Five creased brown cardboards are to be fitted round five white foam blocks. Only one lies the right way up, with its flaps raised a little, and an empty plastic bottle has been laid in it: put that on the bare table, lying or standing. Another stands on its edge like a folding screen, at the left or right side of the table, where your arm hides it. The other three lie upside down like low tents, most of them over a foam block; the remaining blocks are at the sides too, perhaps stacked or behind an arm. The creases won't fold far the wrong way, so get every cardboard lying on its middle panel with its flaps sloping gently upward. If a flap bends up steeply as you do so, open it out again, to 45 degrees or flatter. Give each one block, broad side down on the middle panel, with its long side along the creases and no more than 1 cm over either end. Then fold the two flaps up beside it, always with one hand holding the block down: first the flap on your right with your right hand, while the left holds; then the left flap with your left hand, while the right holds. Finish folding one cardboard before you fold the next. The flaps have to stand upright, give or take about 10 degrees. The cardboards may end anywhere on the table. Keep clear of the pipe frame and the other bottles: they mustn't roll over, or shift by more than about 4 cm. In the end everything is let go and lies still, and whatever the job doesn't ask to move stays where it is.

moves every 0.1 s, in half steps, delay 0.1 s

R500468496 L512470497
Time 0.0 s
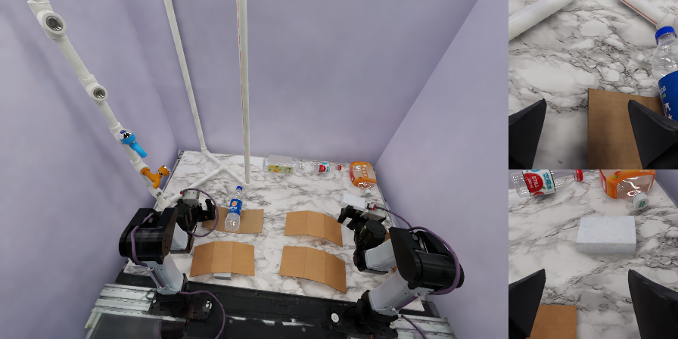C547 R608690368525513596596511474089 L443699381517527595598481488090

R499436492 L525440491
R500392482496500500500 L536398482498498500500
R502362478494498501500 L542368477498496500500
R502376462472496503500 L526370463482486502500
R504412441450496506500 L506384449464476504500
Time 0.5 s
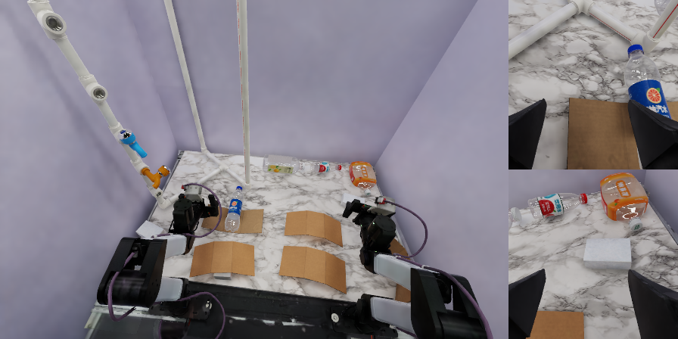C547 R607670366524507597596512475089 L450681378519522596597483485090

R501458415428494508500 L487414423447468508500
R494486396416490507500 L473438402437464511500
R492498388418490507500 L464476389435464511500
R487500387426488508500 L459496384437466513500
R482504389434488507500 L457504384443466512500
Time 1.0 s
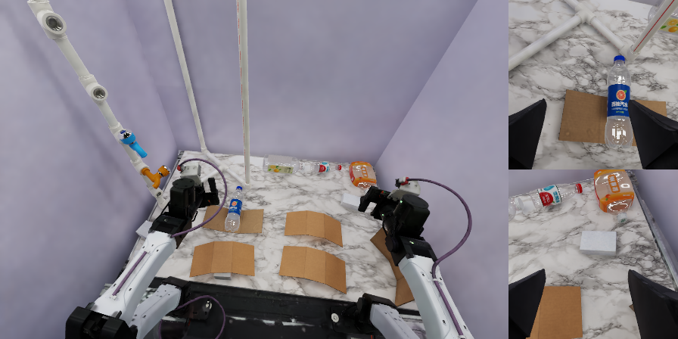C547 R609652355523532592596507474089 L451657368506538592599483500090

R483516417450490506500 L464506413457474511500
R483504421458490505500 L465490417465476510500
R486492425464492502500 L465482419471476509500
R492474428468492502500 L471470419473476507500
R493468438472492501500 L474464426479478506500
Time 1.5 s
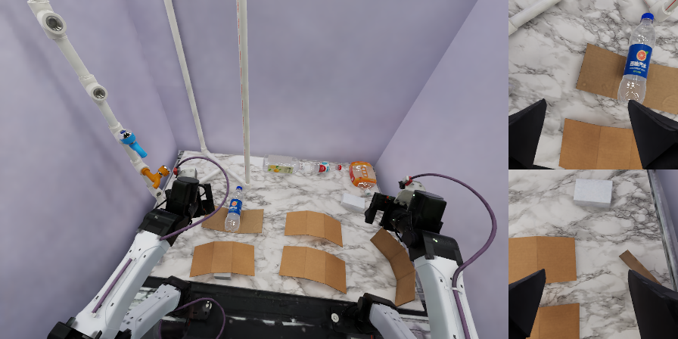C547 R607652340518557580597504476089 L447656353493560580598491515090

R493482455478494500500 L474476447485482506500
R491492459480494502500 L475484455485482506500
R492490463482494502500 L477486460487484506500
R494482468486494500500 L482478464491486505500
R497476474490494499500 L483474470494488505500
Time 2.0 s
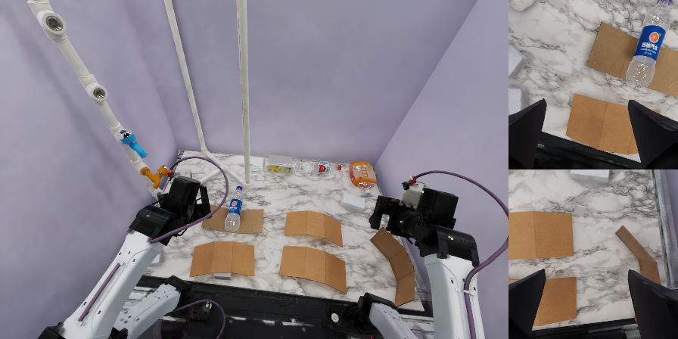C547 R607650332515567572597503477089 L445653344487567573597494523090

R495480476492494499500 L483478474494488505500
R496482478492496499500 L483480476494490505500
R496480480494496499500 L485480477494490505500
R498478482494496499500 L486480479494490505500
R498480484 L488480483496492504500
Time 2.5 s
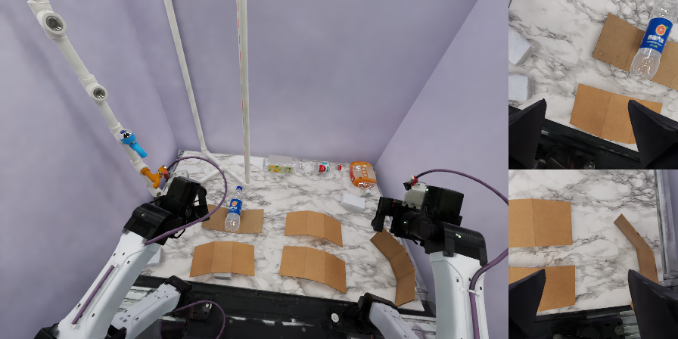C547 R606648329514572568598502478089 L444651339484570570596496526090

R499482490 L489482489498492504500
R499486494 L489484493500494504500
R500484496 L489486495502494504500
R500484498 L492484499502494504500
R500482500 L492484499502494504500
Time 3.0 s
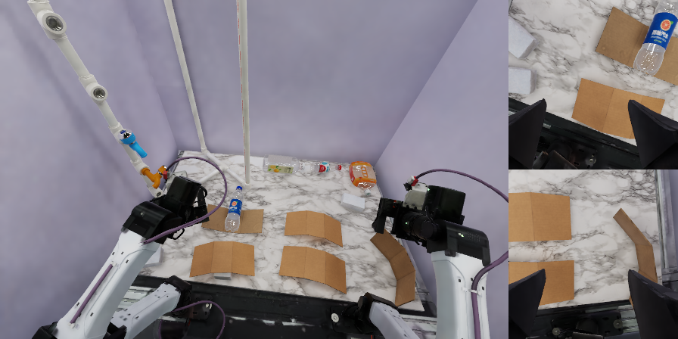C547 R606648327514573567598501478089 L443651338482572568596497528090

R500484500 L492486501502496504500
R500490500 L494492501
L496498498
hold
hold
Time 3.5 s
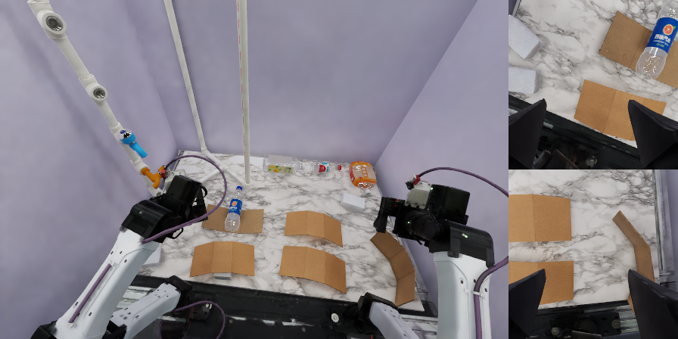C547 R606646327514572568598501480089 L442649338480571568595499530090

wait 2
R481520494494500503500 L516518520496506498500
R460538488487500506500 L530536539490510499500
R443558480481502506500 L545552557486516498500
R436576471475506509500 L556564568483520496500
R444582464473512507500 L560570570483522494500
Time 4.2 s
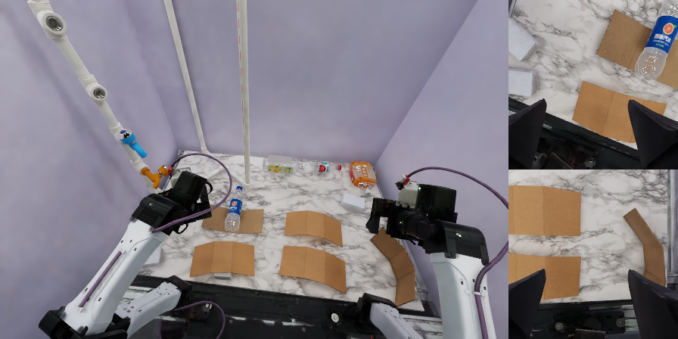C547 R599649327508575565599502485089 L445652342480574565596501528090

R456574467476518505500 L558572568483522492500
R464566470478518502500 L558570566485522492500
R471560473480518502500 L556570566485522492500
R487544477486518500500 L557570564483524492500
R500534484490516499500 L555570564483524492500
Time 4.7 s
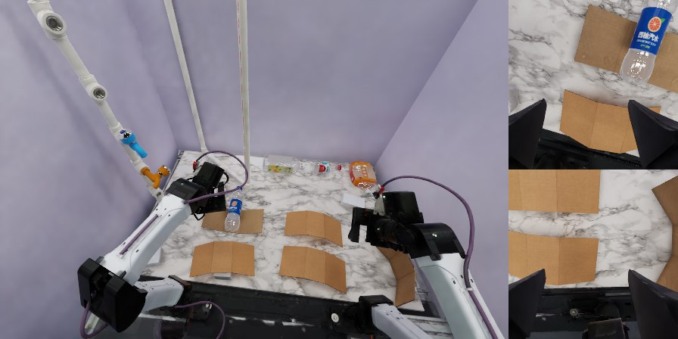C547 R588659323504583556599505485089 L455665354486582556598504518090

R509526487492514497500 L556564566485524490500
R511524489494510497500 L556554570489522489500
R511524489493508495500 L559544576490522487500
R511524489493508495500 L559544576490522487500
R509518491496506496500 L544528555495518489500
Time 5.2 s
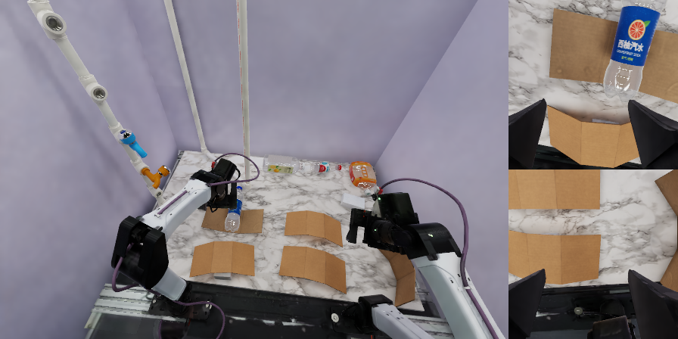C547 R588661322506584554598505481089 L464678365492589545600506507090

R506508495 L542532552493518489500
L540530548493518489500
L542532554491518489500
L538536548491516491500
L525524529493512491500
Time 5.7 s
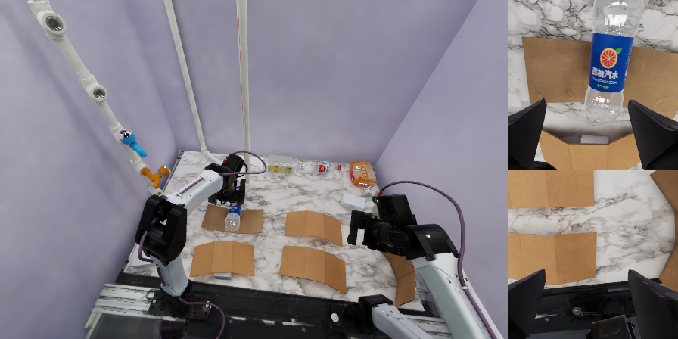C547 R589662321509585552598503478089 L471686375497592540600504499090

L521516524495512491500
L519510524497510490500
L519512526497510490500
L517516522495510492500
L514516517495510492500
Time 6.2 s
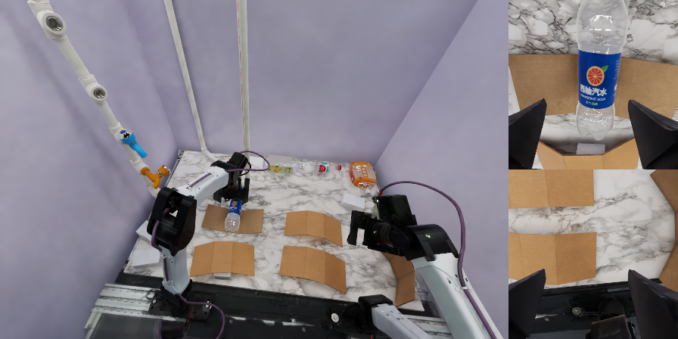C547 R589662321509585552598503478089 L475689379500593536600502495090

L514512517495508492500
L512510517495508492500
L512512517495508492500
L509510509495508494500
L504508502495506494500
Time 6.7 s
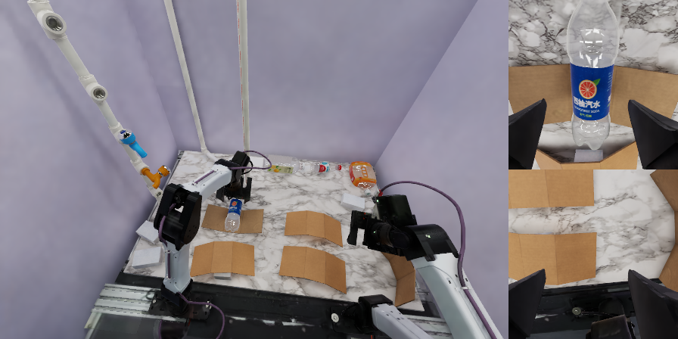C547 R589662321509585552598503478089 L477692382501594535600501492090

L502504500495506494500
L502502500497504494500
L502502500497504494500
L500502500497504494500
L500502500497504494500
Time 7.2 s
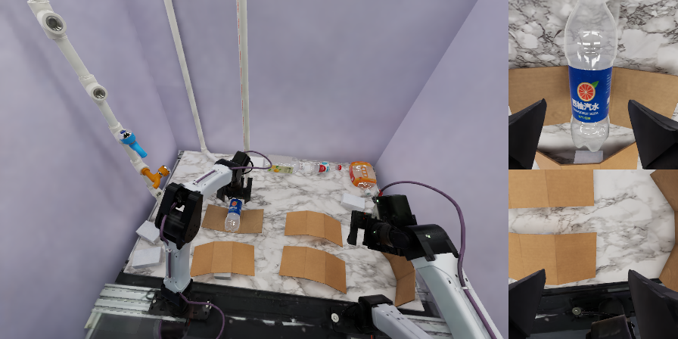C547 R589662321509585552598503478089 L478692382502594534600501491090

hold
hold
hold
hold
hold
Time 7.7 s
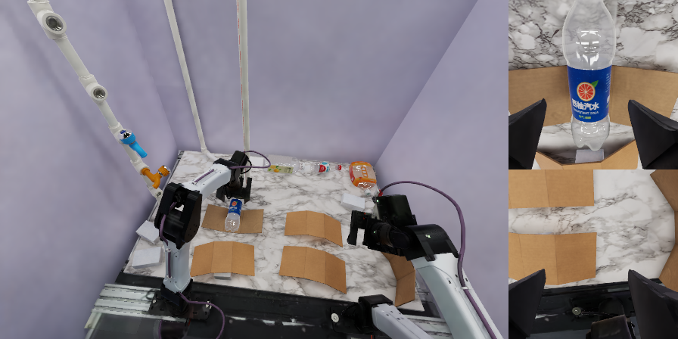C547 R589662321509585552598503478089 L478692382505594533599498490090

hold
L500518502
L500534504
L503558506498500500500
L500582502496502500500
L498588500494502501500
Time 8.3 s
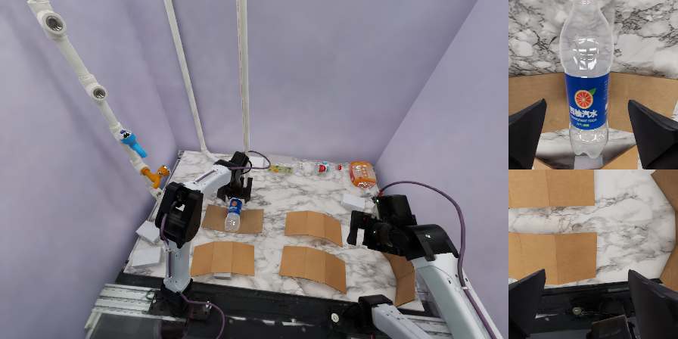C547 R589663321508585552598504479089 L478695384506594535599498490090

L498582500
L500552504
L500532504
L498518500500500498483
L496514496498500498483
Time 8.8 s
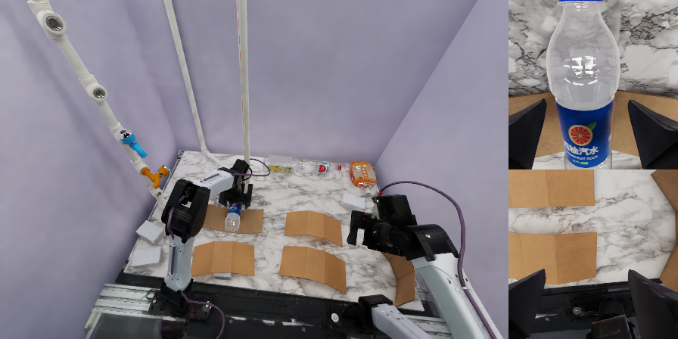C547 R589663321508585552598504479089 L479706385506594533599497489088

L493516491496500500488
L493516491
L495516489
L495516489
L495514489496500500475
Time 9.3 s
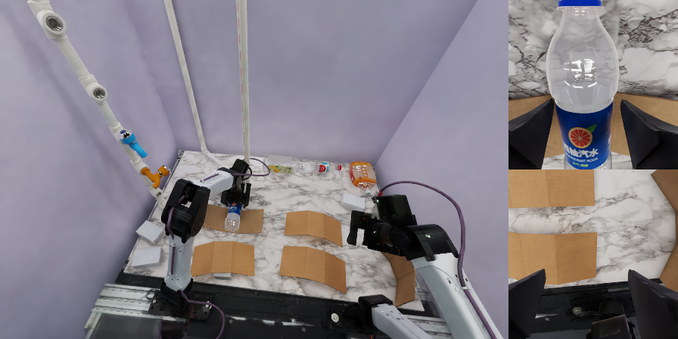C547 R589663321508585552598504479089 L479706385507594533599497489073

L495508492498500500475
L498504496498500500482
hold
hold
hold
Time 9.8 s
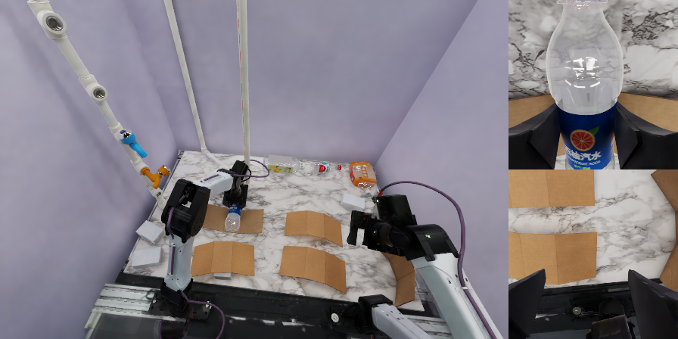C547 R589663321508585552598504479089 L478707384507594532599496489052

hold
L498488498
L498474498
L498448498
L498422498
L500424502
L503430510506500497500
L503446508508500497500
L503452506508500497500
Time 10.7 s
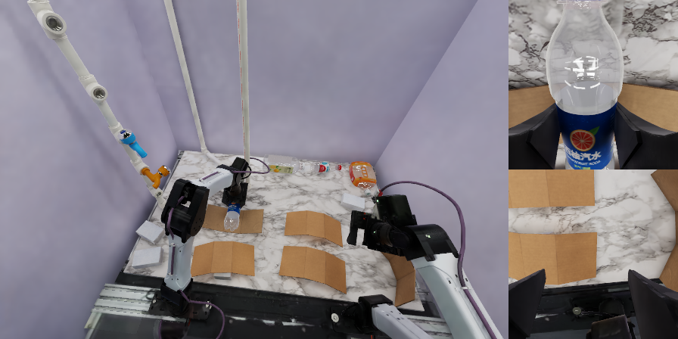C547 R589663321508585552598504479089 L478704383505596529599498489052

L505452509508500497500
L505452509510500497500
L505454511510500497500
L506460513510500497500
L505476509506500497500
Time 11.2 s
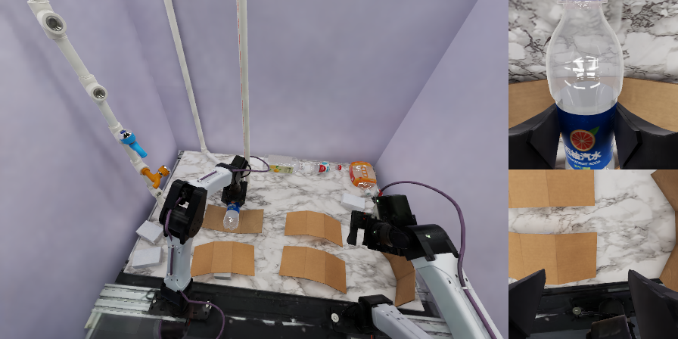C547 R589663321508585552598504479089 L478699383506595530599497489052

L502496504
L500510496
L500512496
L500512496
L500512496
L500512496
L500512498
L500512498
L500512496
L500512498
L500512498
L500510498
L500510498
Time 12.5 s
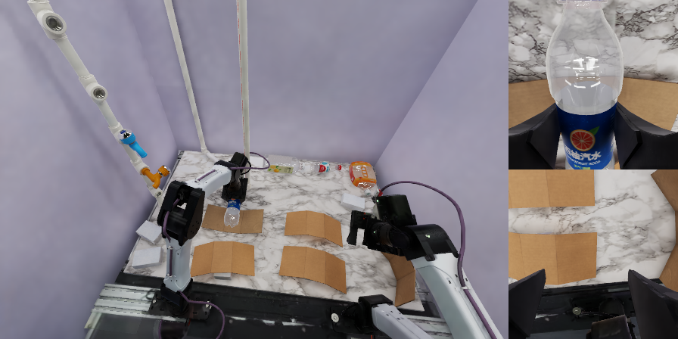C547 R589663321508585552598504479089 L478697384507594533599497489052

L500504498
hold
hold
L483500510500510500500
L468500522500522500500
L444496536502536500500
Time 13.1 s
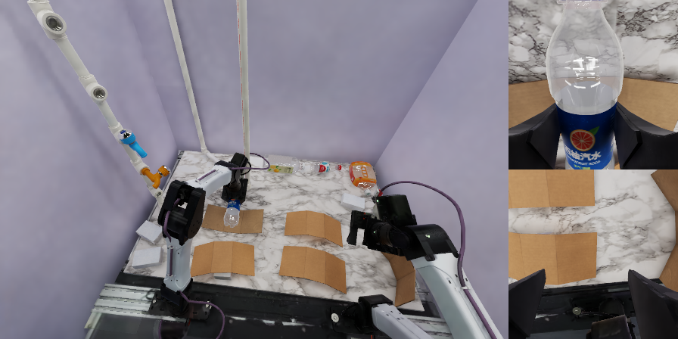C547 R589663321508585552598504479089 L478697384507595532599497487052

L429490552502544502500
L445482548504540500500
L450470556506546499500
L451464552506550497500
L458466543504546498500
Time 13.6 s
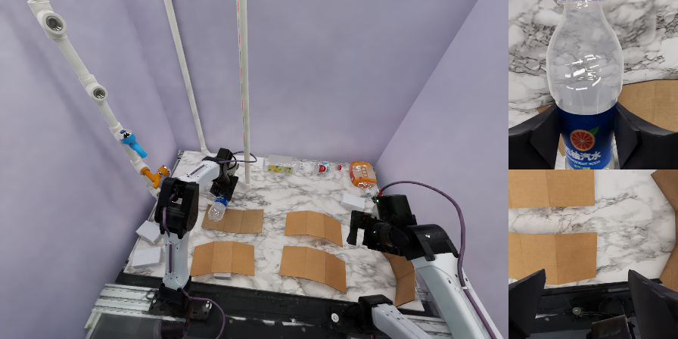C547 R589663321508585552598504479089 L465698392512595529595497469052

L447472544504548498500
L438476543502552498500
L456478535502544498500
L454484535502548498500
L455488529500554498500
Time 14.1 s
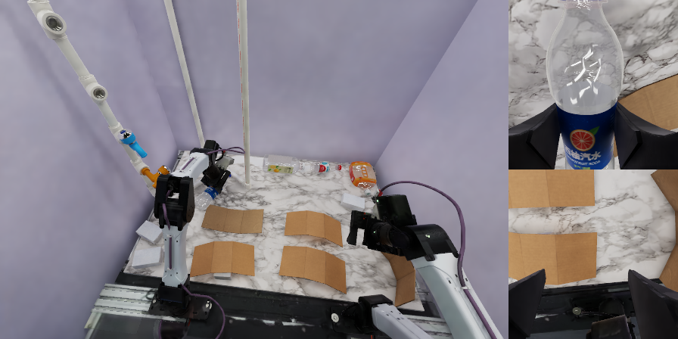C547 R589663321508585552598504479089 L453696401519595526585498447052

L459504531500560498500
L461518530502562496500
L471536513500556496500
L487546508500548496500
L501538506502534496500
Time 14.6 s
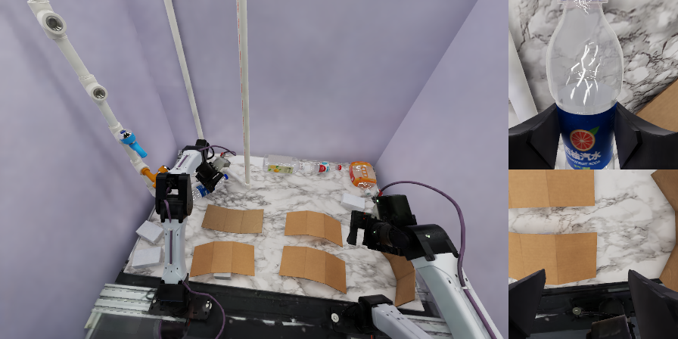C547 R589663321508585552598504479089 L445702406525595518565497424052

L507530505504522496500
L509520507505514493500
L507518505503508494500
L507510505503506494500
L506508503501504494500
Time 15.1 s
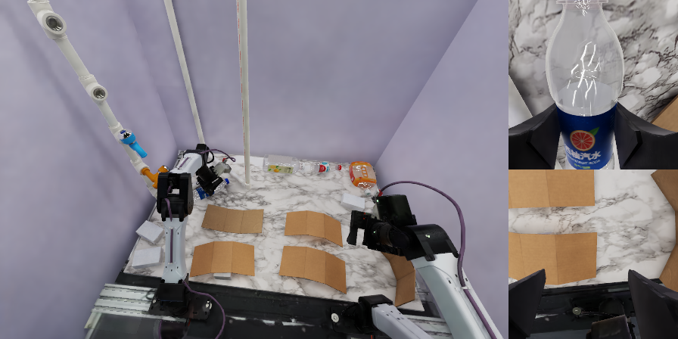C547 R589663321508585552598504479089 L445707406527595516556498417052

L506508499
L506506497
L506506497500502496532
L504504496498502496532
L504490496498500496530
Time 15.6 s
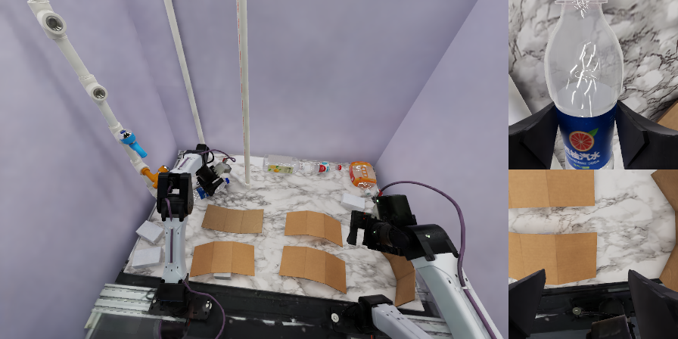C547 R589663321508585552598504479089 L445708406528595517556498417070

L502472498500500496508
L500442498500500496505
L496412498
L496394502
L496392500
